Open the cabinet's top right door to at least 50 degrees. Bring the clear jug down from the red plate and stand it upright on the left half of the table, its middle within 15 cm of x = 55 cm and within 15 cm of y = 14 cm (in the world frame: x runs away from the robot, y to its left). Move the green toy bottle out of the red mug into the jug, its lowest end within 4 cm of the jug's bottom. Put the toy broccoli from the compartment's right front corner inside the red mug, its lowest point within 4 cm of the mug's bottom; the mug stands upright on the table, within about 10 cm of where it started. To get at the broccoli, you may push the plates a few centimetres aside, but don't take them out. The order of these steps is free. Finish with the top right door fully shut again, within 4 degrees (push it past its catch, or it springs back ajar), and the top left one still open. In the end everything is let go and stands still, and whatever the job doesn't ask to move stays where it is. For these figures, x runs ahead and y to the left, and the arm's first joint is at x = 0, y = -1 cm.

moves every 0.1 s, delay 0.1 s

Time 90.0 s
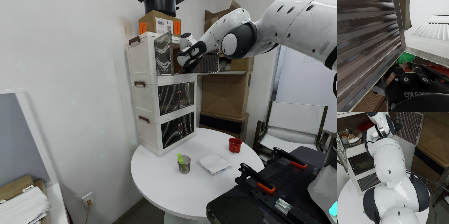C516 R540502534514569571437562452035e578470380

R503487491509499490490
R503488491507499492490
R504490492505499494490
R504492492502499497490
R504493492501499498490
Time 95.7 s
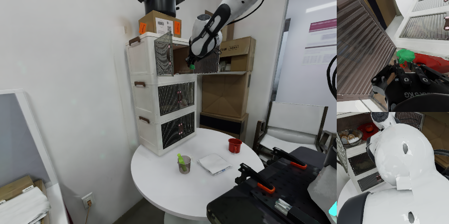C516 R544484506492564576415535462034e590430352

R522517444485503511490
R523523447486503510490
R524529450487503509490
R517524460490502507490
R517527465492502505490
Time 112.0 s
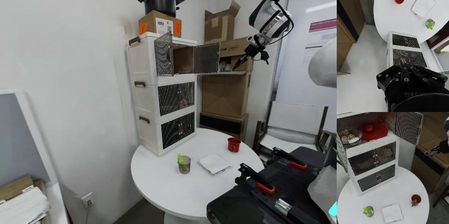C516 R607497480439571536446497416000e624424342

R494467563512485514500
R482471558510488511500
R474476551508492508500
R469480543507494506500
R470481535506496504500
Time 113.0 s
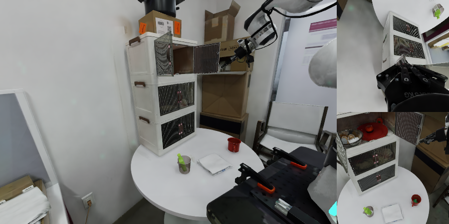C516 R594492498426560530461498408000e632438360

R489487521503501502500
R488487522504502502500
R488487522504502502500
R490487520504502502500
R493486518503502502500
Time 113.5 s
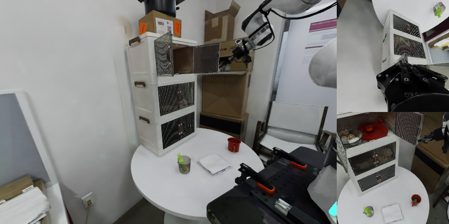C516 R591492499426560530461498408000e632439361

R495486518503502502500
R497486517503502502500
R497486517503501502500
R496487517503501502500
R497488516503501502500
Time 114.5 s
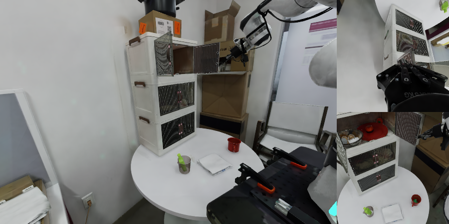C516 R590489504425557533460500408000e631441364

R500500497
R500500497
R500500497
R500500497
R500500497
R500500497
R500500497
R500500497
R497500491500503499500
R494500486500507499500
R491500481500511500500
R490499477500513500500
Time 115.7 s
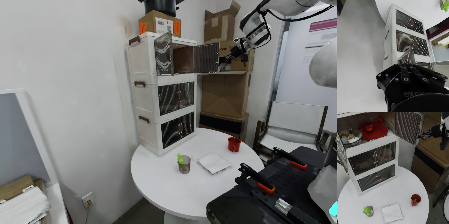C516 R588489503426557536456500410000e630438362

R491499473500514500500
R491499472500514500500
R488500470500516500500
R485501469500518500500
R479502466500520500500
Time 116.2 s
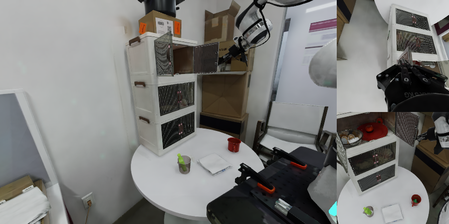C516 R584488497433557548441500419000e622428350

R475502462500522499500
R469502461500518499500
R464501461499514498500
R473501470499509499500
R470500476500506499500
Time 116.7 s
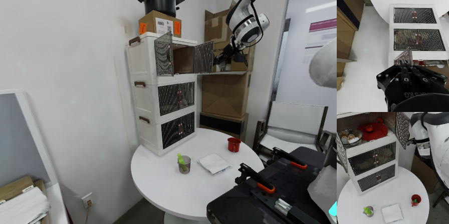C516 R572489486445558560427500432000e612420338

R467499481500505500500
R472499487500503501500
R465499490
R461498492
R468498494
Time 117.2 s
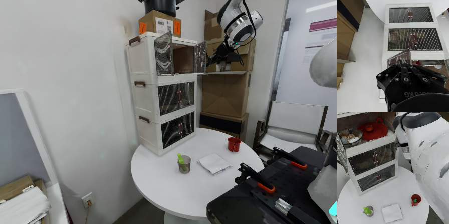C516 R561489481446558561425500434000e607418333

R462498497
R458498501
R465498503
R461500508
R459501514
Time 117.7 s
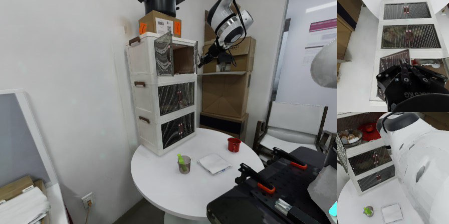C516 R549488478447558562424501435000e605419334

R466501516
R462500522
R463500524
R467500524
R470500524
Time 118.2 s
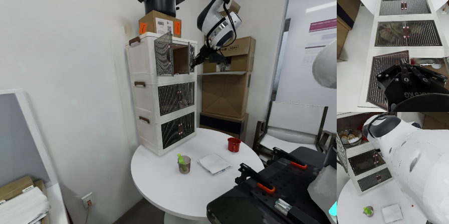C516 R537489482448559562424501435000e604421340

R474500523
R481499520
R483499518
R485499517
R486499516
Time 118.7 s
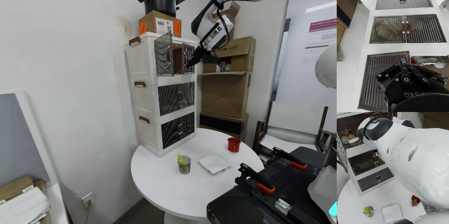C516 R531489486447559561424500435000e604424346

R486499515
R486500515
R488500514
R488500514
R488500515
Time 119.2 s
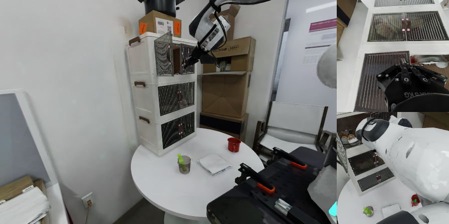C516 R528489488447559561424500435000e603425348

R490500513
R492501512
R492500511
R493500510
R493500510
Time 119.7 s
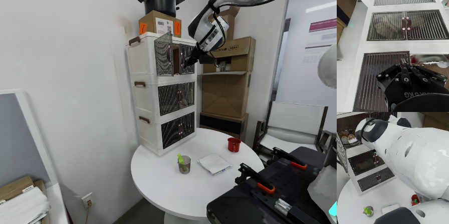C516 R527489489447559562424500435000e602426349

R493500509
R493500509
R495500507
R497500505
hold
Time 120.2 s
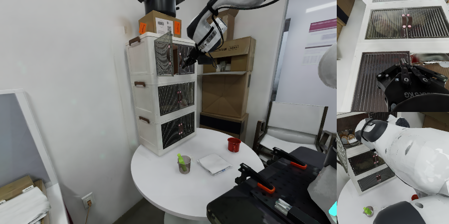C516 R525489491446557562424500435000e602427352

R502500499
R503499497
R502499496
R502499496
R502499496
R502499496
R502499496
R502500496
R502500496
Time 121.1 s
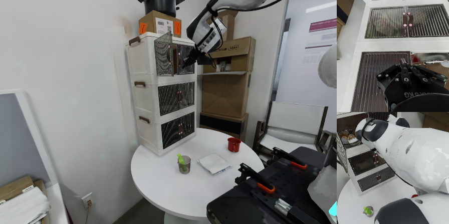C516 R525488492446557562424500435000e602428352

R502501496
R502502496
R502502497
R502501498
R501501500
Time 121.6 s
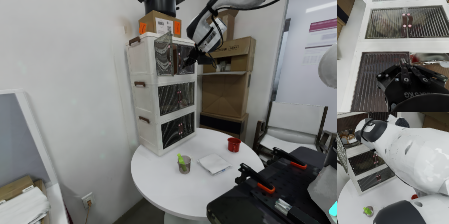C516 R525489491447557562424500435000e602427352

hold
hold
hold
hold
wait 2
R509499490500500500525
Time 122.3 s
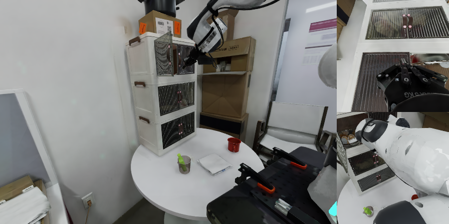C516 R525489491447558562424500435000e603426350

R518499479500500500525
R526499470500500500540
R528498466501500499540
R525498467501499499535
R520499471501499499523
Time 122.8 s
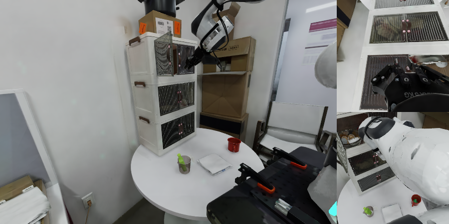C516 R533489484447557562423499436047e605423345

R512499480501499499511
R510498484501500499522
R507498487501500499522
R507497488502499500522
R507496489502499500515
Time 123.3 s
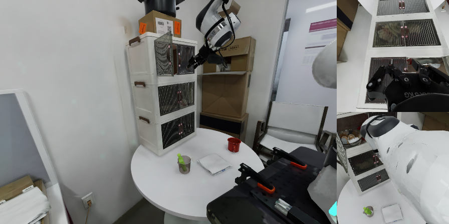C516 R538490478447558562423499436076e604420338

R507496490
R507495490
R506495490
R504495491
R502495494
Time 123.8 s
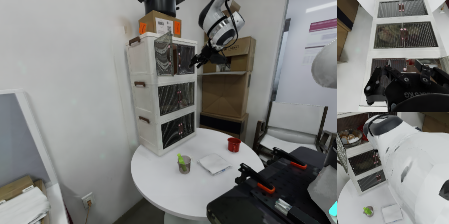C516 R540490476447558562424499435080e603419334

R500495496
R499495497
R499495498
R499495498
R499495499
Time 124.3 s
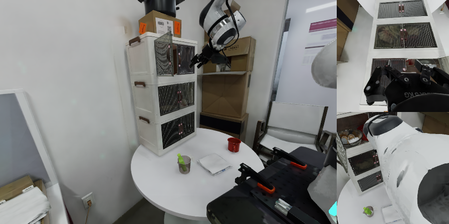C516 R541489475447558562424500435080e603418333

R499496499
R500498499
hold
hold
hold
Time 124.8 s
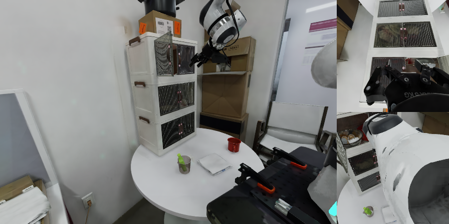C516 R541488474447557563424500435080e603418332

hold
hold
hold
hold
hold
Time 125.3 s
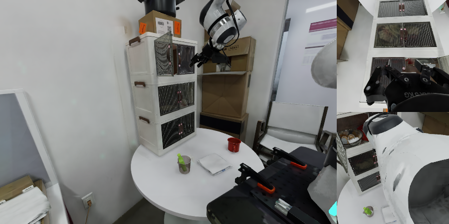C516 R541488474447557562424500435080e603418332

hold
hold
hold
hold
hold
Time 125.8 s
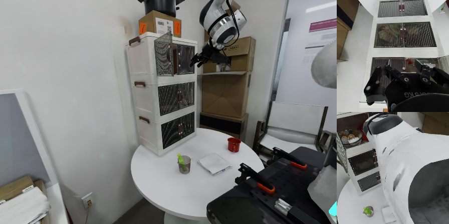C516 R541488474447557562424500435080e603418332

hold
hold
hold
hold
hold
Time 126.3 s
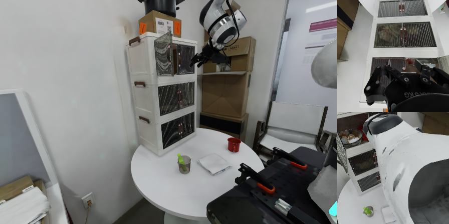C516 R541488474447557562424500435080e603418332

done
